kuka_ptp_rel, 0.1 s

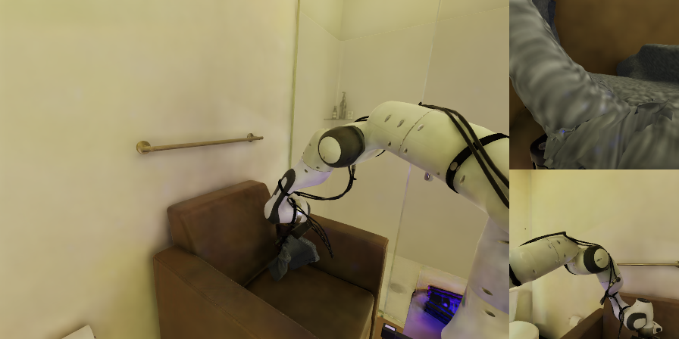R joints -14 68 -7 -84 22 155 -39, 636 -261 -165, 8 -1 -100, -6 100 -2, 17. Camera 125 533 440, 64 -74 -21, -75 -66 3

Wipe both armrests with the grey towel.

PTP_REL {A1 1.01, A2 0.79, A3 0.19, A4 0.16, A5 0.00, A6 0.76, A7 1.03}
GRIP(0.0)
